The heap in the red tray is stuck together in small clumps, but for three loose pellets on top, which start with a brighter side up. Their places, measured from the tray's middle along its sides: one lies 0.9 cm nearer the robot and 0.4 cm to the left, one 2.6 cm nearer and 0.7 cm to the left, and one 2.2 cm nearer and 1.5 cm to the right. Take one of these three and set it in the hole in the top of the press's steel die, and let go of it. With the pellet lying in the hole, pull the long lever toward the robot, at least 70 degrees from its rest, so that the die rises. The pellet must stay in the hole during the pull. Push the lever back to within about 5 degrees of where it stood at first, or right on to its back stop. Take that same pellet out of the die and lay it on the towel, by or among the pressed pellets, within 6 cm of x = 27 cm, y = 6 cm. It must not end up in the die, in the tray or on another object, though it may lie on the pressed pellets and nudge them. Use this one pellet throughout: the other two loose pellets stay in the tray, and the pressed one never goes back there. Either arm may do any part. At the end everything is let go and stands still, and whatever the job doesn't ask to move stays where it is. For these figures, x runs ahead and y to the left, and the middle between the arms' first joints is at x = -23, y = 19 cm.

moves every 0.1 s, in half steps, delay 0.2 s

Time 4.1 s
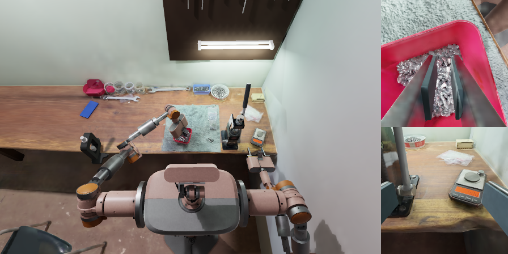C562 R604800372501535594600503498078e614776219 L492816401529594482447500415012e411754359

L500508497
L500508497
L500508497
L502506499
L502506499
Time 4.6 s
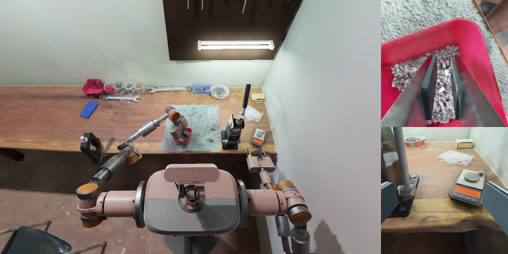C562 R604800372501535594600503498078e614776219 L493818400529594482447500415012e411755358

L499506498
L500504497
L502504499
L500504500
L499506498
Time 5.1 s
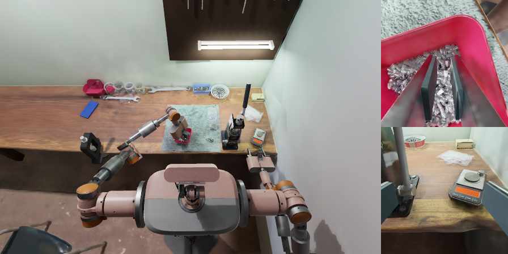C562 R604800372501535594600503498078e614776219 L492819400529594481447500415012e411755358

L500506497
L502506499
L502504499500498500500
L499504498
hold
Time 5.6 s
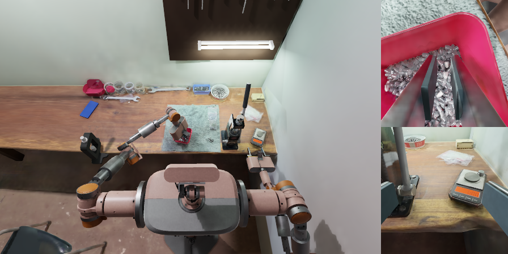C562 R604800372501535594600503498078e614776219 L493820400529594482447500415012e411756357

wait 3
L500502500
L500504500
L500506500
L500506500
L499506498
L499506498
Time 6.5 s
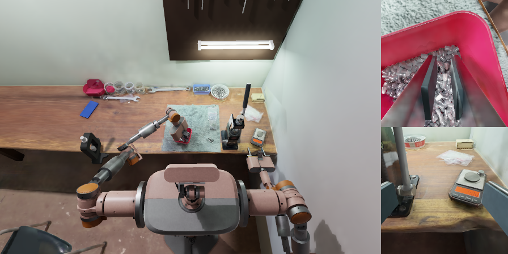C562 R604800372501535594600503498078e614776219 L493821400530594482447500415012e411756357

L500504500
L500504500
L499506498
L500504500
hold
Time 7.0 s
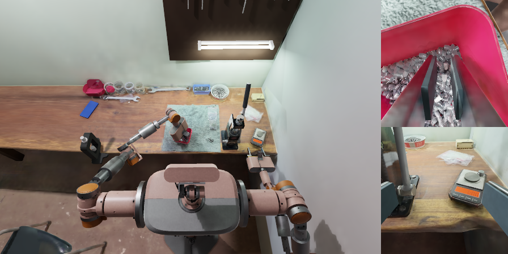C562 R604800372501535594600503498078e614776219 L493823400530594482447500415012e411757357

hold
hold
hold
L500500500500500500495
L500500500500500500495
L500500500500500500495
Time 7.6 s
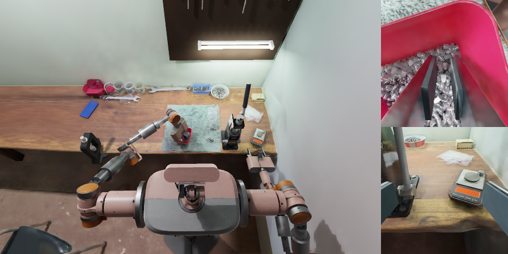C562 R604800372501535594600503498078e614776219 L492823400530594482447500415010e411757357

L500500500500500500495
hold
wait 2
L500500500500500500509
hold
hold
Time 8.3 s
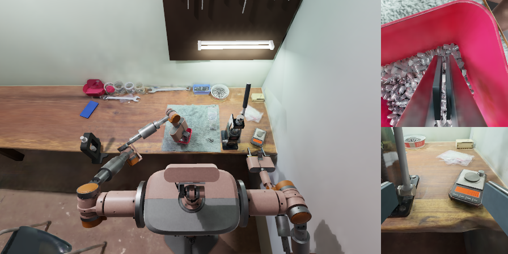C562 R604800372501535594600503498078e614776219 L492823400530594482447500415003e411757357

hold
R489498502 L500490500499498498500
R478496506503500500500 L500482500498498494500
R471494507 L502476499498498491500
R470494508503500500500 L500476500499496493500
